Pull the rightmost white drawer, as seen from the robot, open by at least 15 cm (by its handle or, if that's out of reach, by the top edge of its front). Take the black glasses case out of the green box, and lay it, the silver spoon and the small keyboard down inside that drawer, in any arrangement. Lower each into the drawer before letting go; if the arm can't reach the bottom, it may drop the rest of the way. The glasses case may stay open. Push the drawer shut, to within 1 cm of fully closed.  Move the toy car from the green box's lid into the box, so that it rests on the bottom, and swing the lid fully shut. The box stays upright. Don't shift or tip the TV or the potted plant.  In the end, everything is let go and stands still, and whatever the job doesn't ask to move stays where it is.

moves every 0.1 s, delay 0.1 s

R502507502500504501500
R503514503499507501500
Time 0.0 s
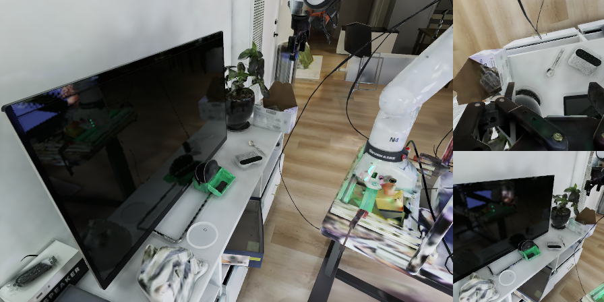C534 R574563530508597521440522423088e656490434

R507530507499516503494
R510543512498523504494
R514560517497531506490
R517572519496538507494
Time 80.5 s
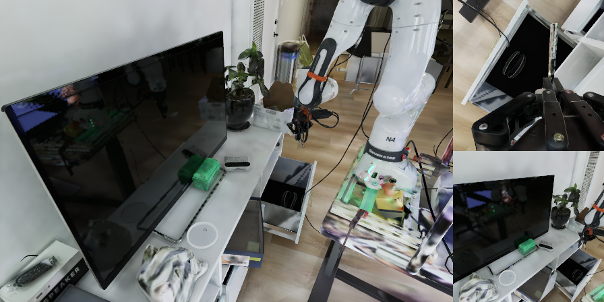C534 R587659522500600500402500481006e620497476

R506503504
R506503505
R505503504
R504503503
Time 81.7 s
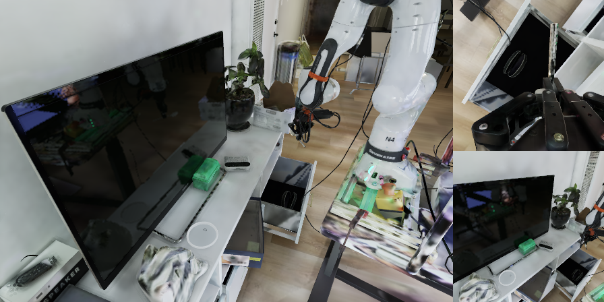C534 R589660522500600500402500480006e620497477

R499500502
R499500502
R499500502
hold
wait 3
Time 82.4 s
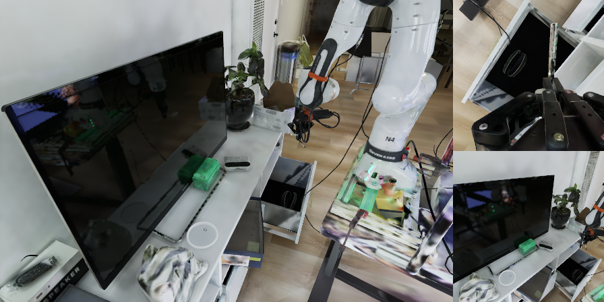C534 R589660523500600500402500480006e620498478

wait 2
R500508500
R501517500
R501537501
R502555502
R503575503
R503590505
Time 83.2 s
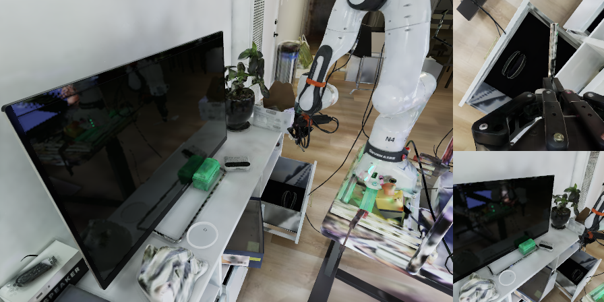C534 R589668522500600501402500480006e615504485

R504599507
R504604508
R504605509
R504605509
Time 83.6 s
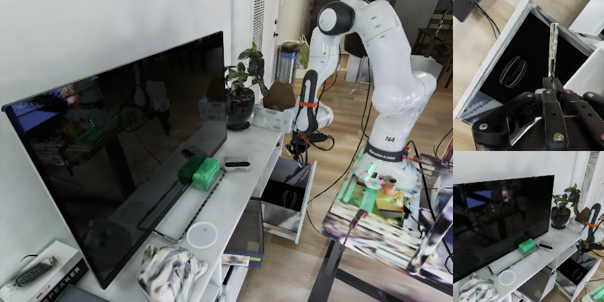C534 R590694522500600499402500480006e603525502

R503603510
R503602510
R502596511
R501591511
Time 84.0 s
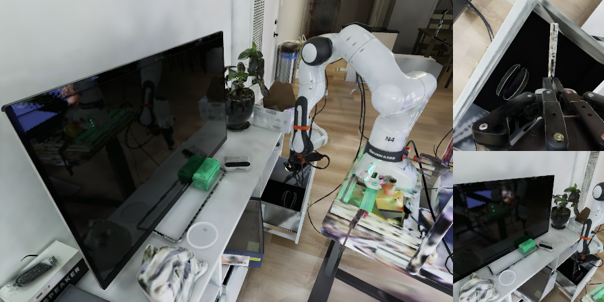C534 R591722523501600498402500481006e597553512

R499584510
R498578510
R496574510
R496572509
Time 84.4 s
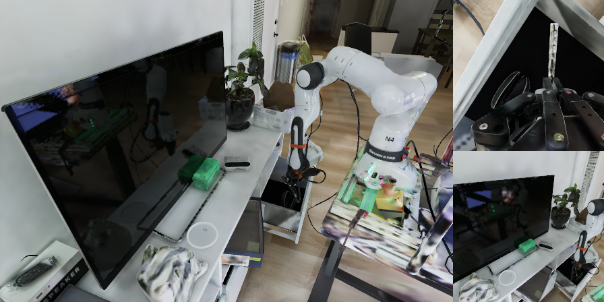C534 R592746523501600499402501481006e597577513

R496565508
R496559507
R496546507
R496535506
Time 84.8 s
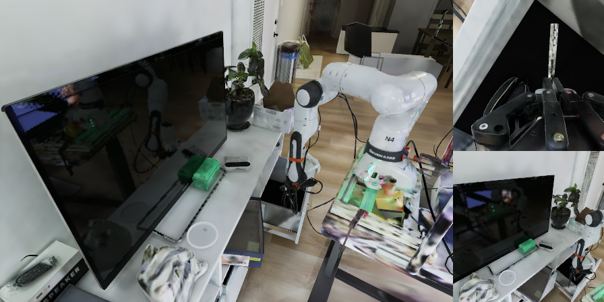C534 R591763524500600500402500480006e599594511

R497522506500500500530
R497512505499500500530
R498505504499500500527
R499502502499500499518
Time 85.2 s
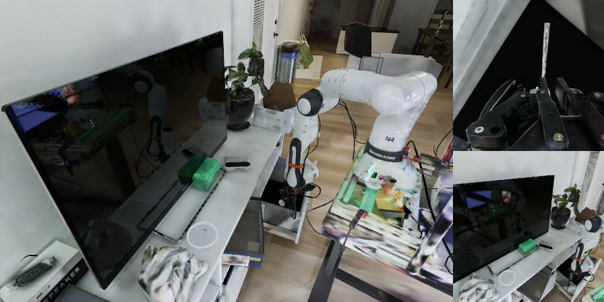C534 R591770525500600501402500480022e600602508

R499501500498500499509
R500500499
hold
hold
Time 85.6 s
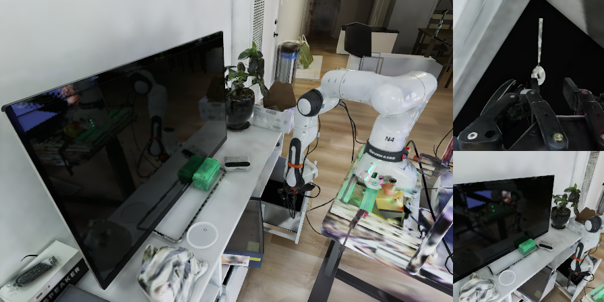C534 R591771526500600500402500480036e601602508

hold
hold
hold
hold
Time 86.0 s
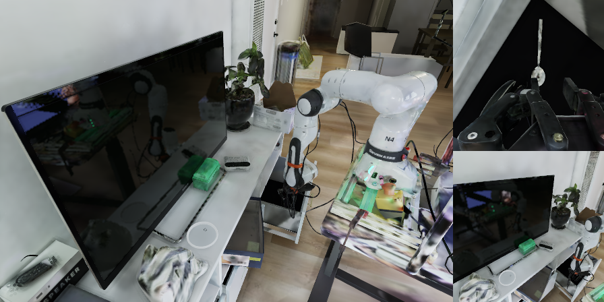C534 R590771525500600499402500480036e601602508

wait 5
R500491500
R500483500
R501465499
R502449497
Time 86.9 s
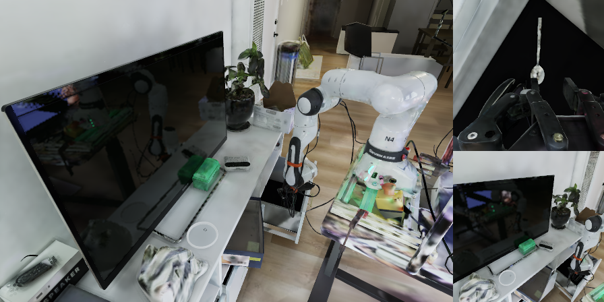C534 R590769526500600499402500480036e601600509

R502434496
R503424495
R502418491
R501415487500501500500
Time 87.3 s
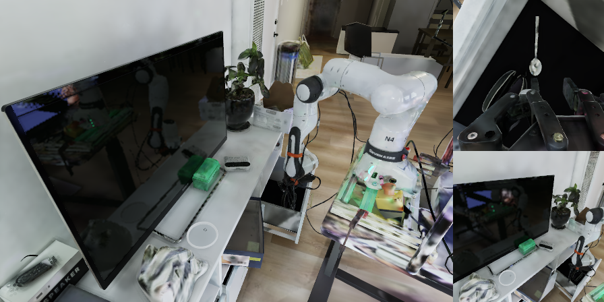C534 R589755528500600499402500480036e598586512

R497410480500502500500
R494406475501503500500
R491403472501504499506
R490401471501505499506
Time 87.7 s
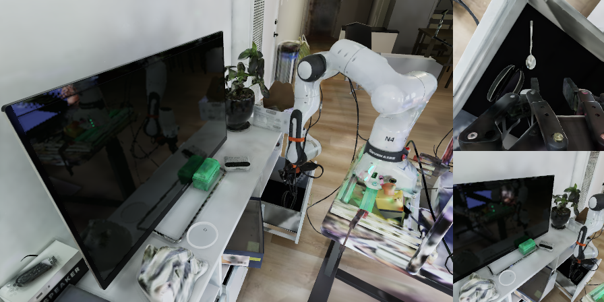C534 R587733525499600499402499481036e596564513

R488400470501506499506
R487400470501506499500
R483404471501504498500
R478408472501502498500
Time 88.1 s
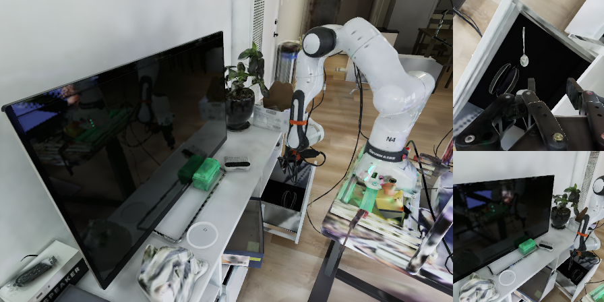C534 R582707518499600499401499483043e595539504

R469415474501487499500
R463422477501473500500
R456429481501462500500
R452435486502455500500
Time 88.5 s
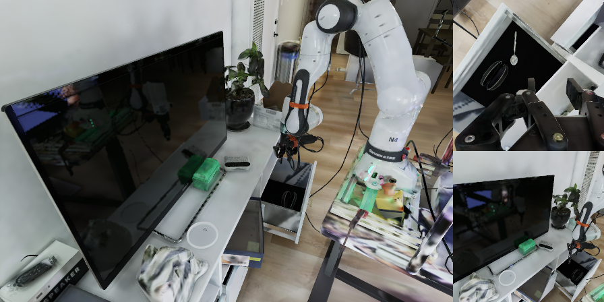C534 R571685510499600498405499467043e597517489

R448446493503455500500
R445455498503456500500
R433468506504465502500
R421478512505473505500
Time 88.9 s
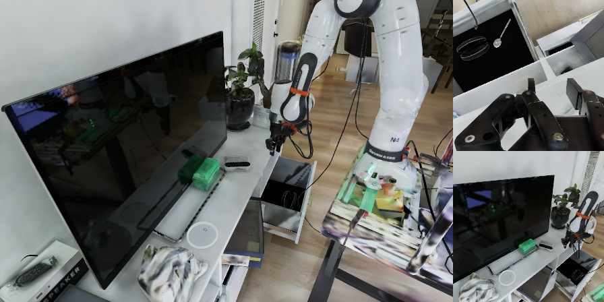C534 R556669506500600498429498429043e601506478

R414490518506479506500
R411500521506483506500
R415509522505485505500
R419515522504487505500
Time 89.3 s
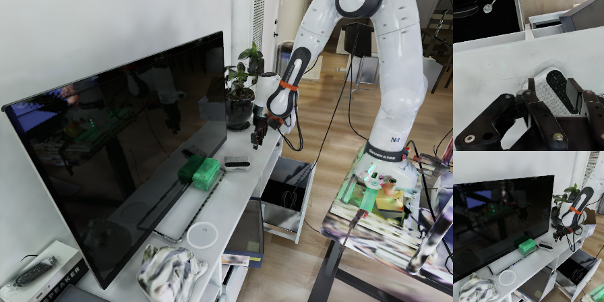C534 R534662509493600502447498415043e599507477

R430517520504489504500
R439516519504491504500
R452514515503493503500
R462511511503494502500
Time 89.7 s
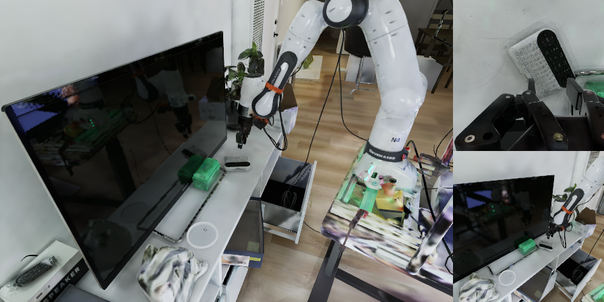C534 R516664514489599503456498410043e593514480

R473509508503496501500
R481507506502498500500
R487506504
R489506503
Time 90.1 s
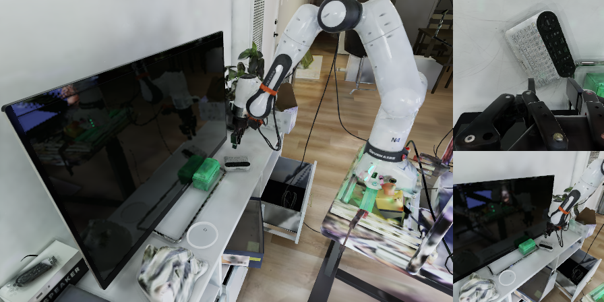C534 R511665515488599503459498409043e590517482

R490505503
R490506503
R491505502
R494504502
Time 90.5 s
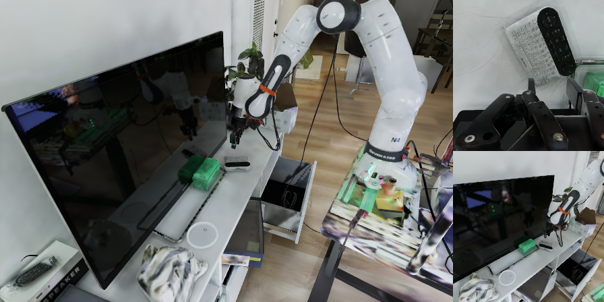C534 R509666516488599504461499408043e589518482

R496503501
R499501502
R501499502
R502498502
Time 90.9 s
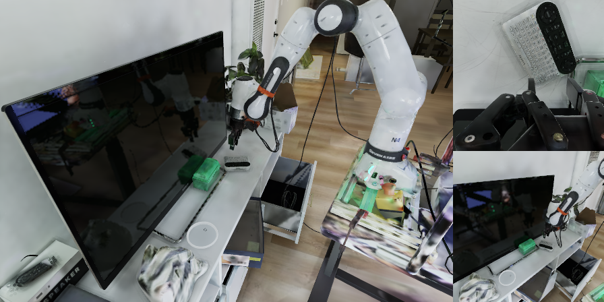C534 R508667516488599504460499408043e588520482

R502498501
R501498500
R501498499
R501498499
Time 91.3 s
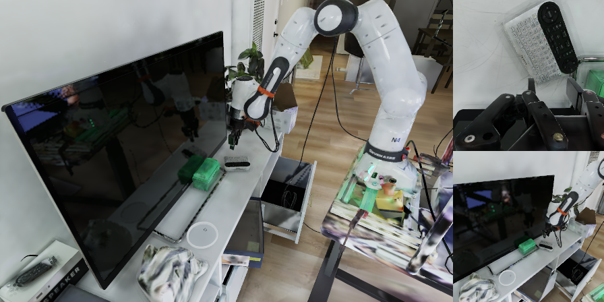C534 R508667516488599505460499409043e588520482

R501498499
R501498499
R501498500
R501498500
R501498500
R501498499
R501499499
R502499499
R502500499
R502500499
R495505501501499502500
R487510504502498505500
R473519509503496509500
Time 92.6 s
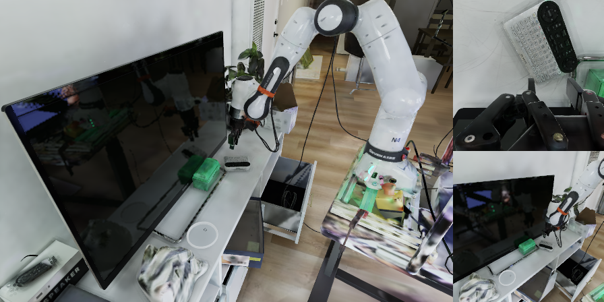C534 R507666516487599505460500408043e588520482

R462530512504495511500
R455538515505494513500
R450543518505493513500
R457544517504494511500
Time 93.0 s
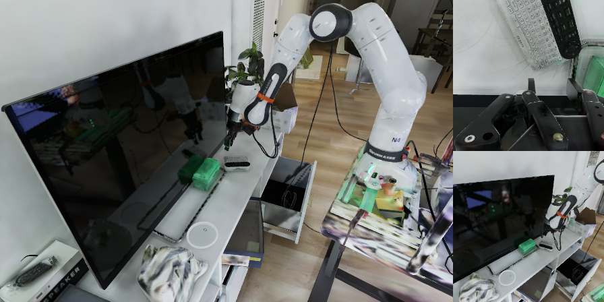C534 R499671518477597508463499407043e585525484

R464544515504495508500
R474542513503496505500
R481540510502497503500
R486537508502497502500
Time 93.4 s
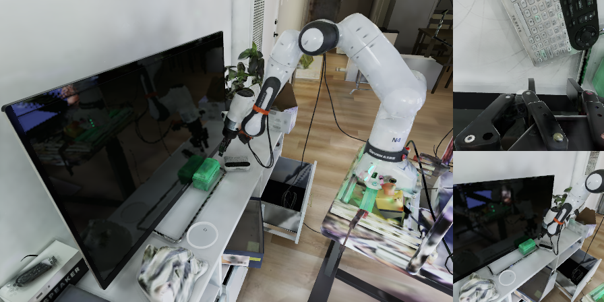C534 R492681520470595510466499406043e579536486

R490535507502497502500
R496527505502497502500
R501520503501497502500
R506514502
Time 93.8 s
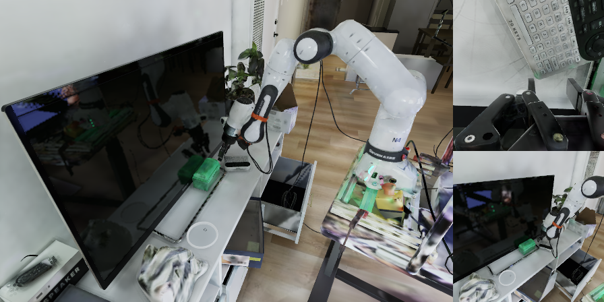C534 R492688520469595510466499406043e577542487

R509510500
R517508497
R524507494
R531506492
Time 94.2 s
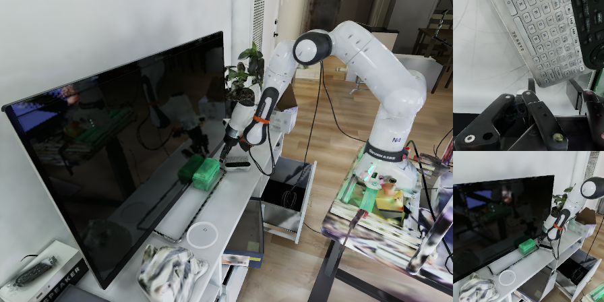C534 R494690520468594511467499406043e577543488

R535504490
R538502489
R539500489
R539499488
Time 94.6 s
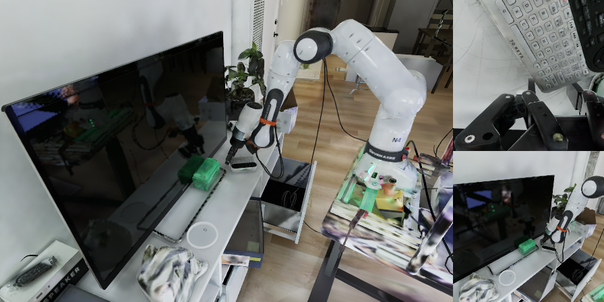C534 R502691518467594510467499406043e578541488

R539499488
R538498488
R537498488
R532498490
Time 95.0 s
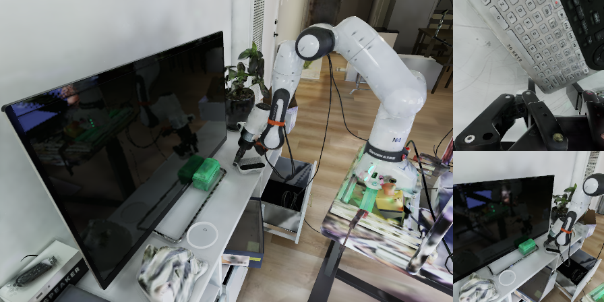C534 R512691514467594510466498406043e579538487

R528498491
R519498495
R512499497
R504492500
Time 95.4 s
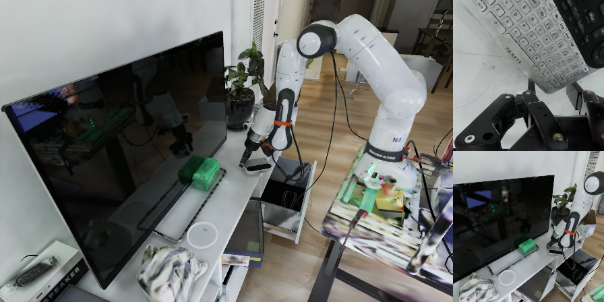C534 R519691512467594510466498406043e579536486

R499484502
R496473503501498500506
R496465503500498500506
R502462500497500500519
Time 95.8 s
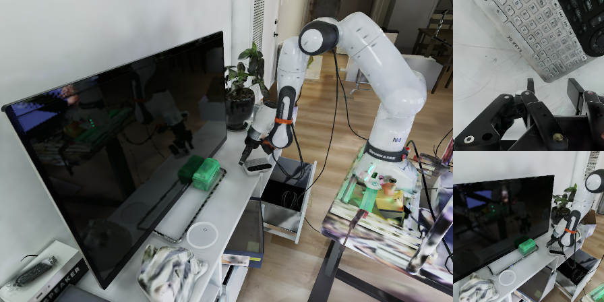C534 R518686512466593511467499406047e581533486

R508461497493501501514
R515463496491503502526
R520464497490504503517
R524470497489504504524
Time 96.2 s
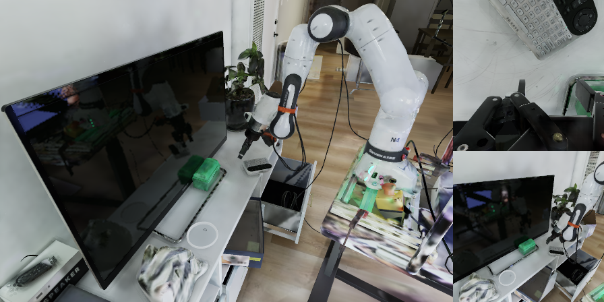C534 R518676512464593507466493406067e589525489

R524474495488505504518
R529480494484506506509
R534484494481508509500
R540488494477510512500
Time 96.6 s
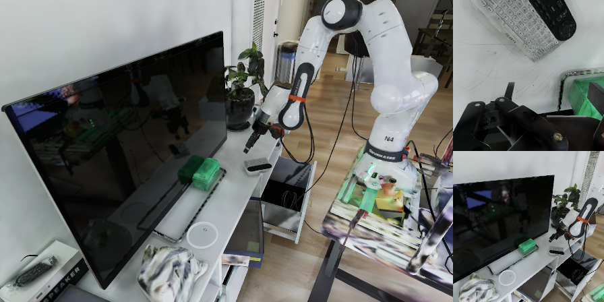C534 R526669510460591497462480410088e606521499

R544492496475512514500
R542495496473513516500
R537494497472514519500
R530493498473513521500
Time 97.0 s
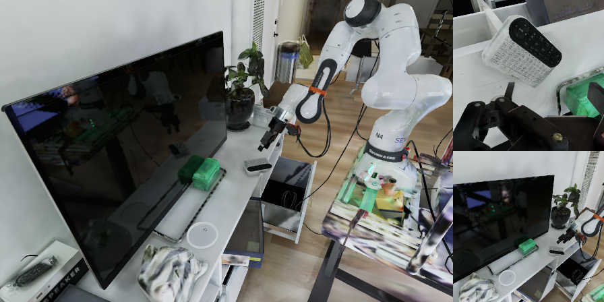C534 R544668507453586481454457422088e637527514

R525491501474513522500
R514493505477513523500
R505494508480512522500
R495500511481512521500
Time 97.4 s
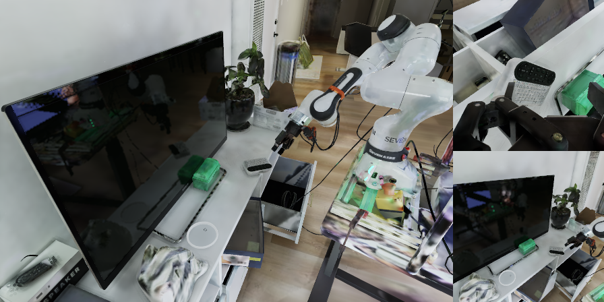C534 R558670503440573466452433443088e675546516

R490506514482512520500
R484518520481513520500
R482529523480514519500
R480532524481513519500
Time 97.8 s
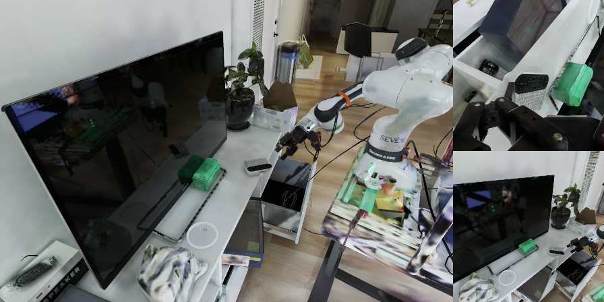C534 R560673501429557459456418463088e694567508

R478531524483513518500
R479523524487511516500e502563482
R482516524491510513500e497544489
R487508523496507509500
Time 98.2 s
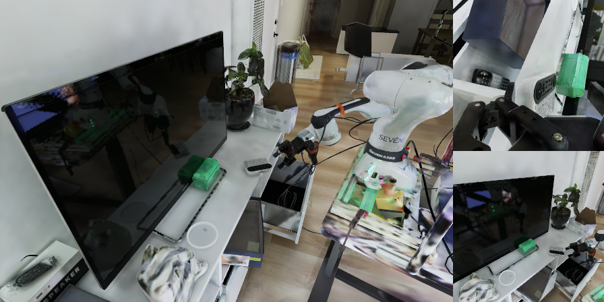C534 R557683501419541457463409482088e698587502

R492503522499505506500
R494501520500503505500
R495500519501503504500
R495500519501503504500
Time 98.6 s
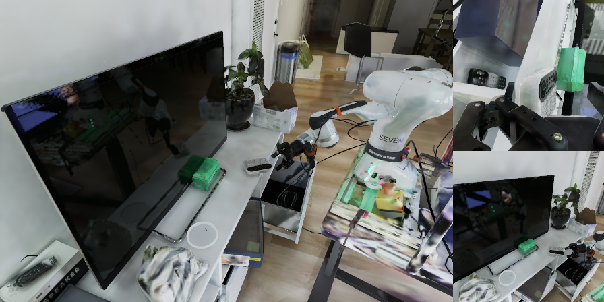C534 R556684502417537458466407486088e697591501

R495499519501503504500
R495499517501503504500
R496498512501502503500
R497498506
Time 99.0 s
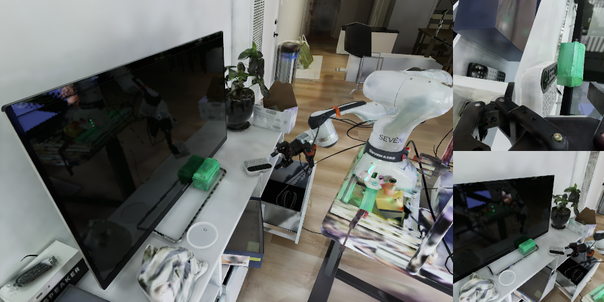C534 R555685506416535460467406486088e697592501

R499498502
R500498500
R502498500
R502498500
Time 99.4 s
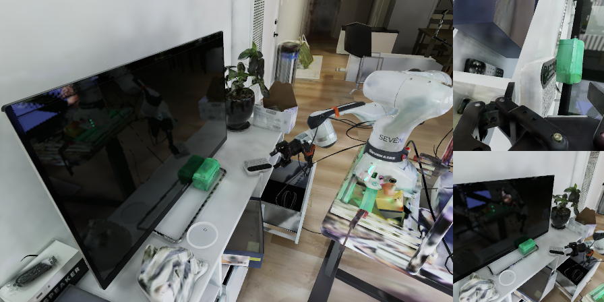C534 R554685507415534460469406486088e697593501

R502498500
R502498499
R501499499
R501499498
R500499498
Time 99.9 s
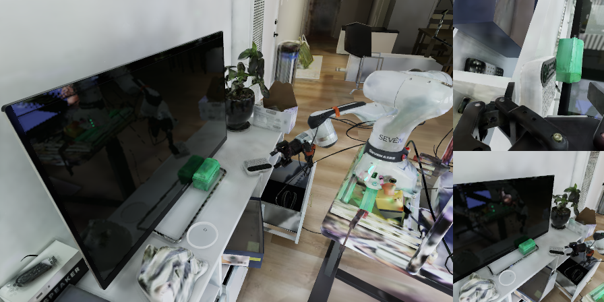C534 R554684507415534461469406487088e697593501

R500499498
R495501496
R491503493
R485507491
R480511490e480502518
R477515489e475502522
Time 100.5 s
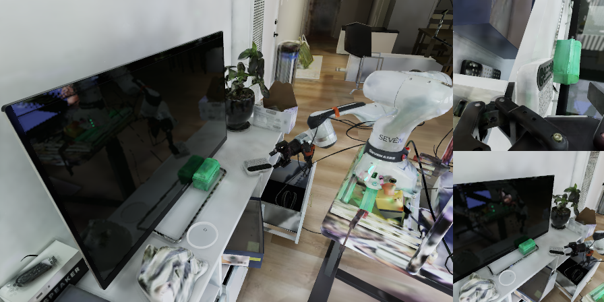C534 R552684506414532460470405487088e696594501

R477518489
R478520489502499497500
R479521491502500497500
R482521494e474506517
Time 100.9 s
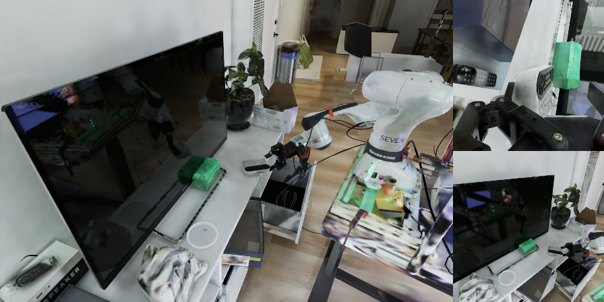C534 R546685502414532459471405487088e691595506

R484520495e476505516
R489518497
R493515500502500497500
R497512502501500497473
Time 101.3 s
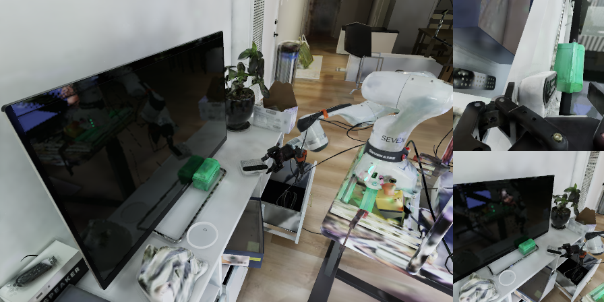C534 R542687499414532460471405487088e687596508

R499509504501501498473
R500507504501501498460
R500504503501500498465e492491509
R501500502501500498460e492486511
